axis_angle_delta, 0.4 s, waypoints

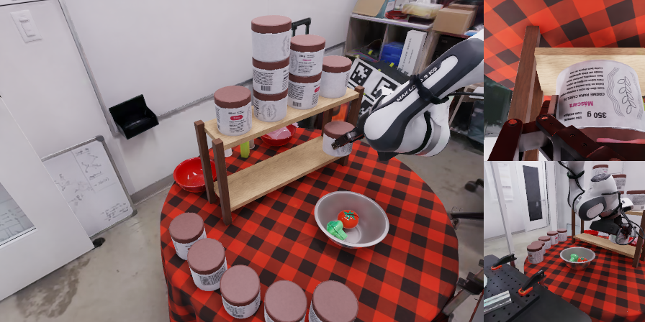R 645 -233 172, 60 -10 -80, 21 98 3, 85. Camera 294 493 720, 59 -50 -63, -68 -73 -5

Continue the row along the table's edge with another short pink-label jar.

position: -6.8 3.8 3.9; rotation: -0.07 0.12 0.99 18.7; gripper: 4.5
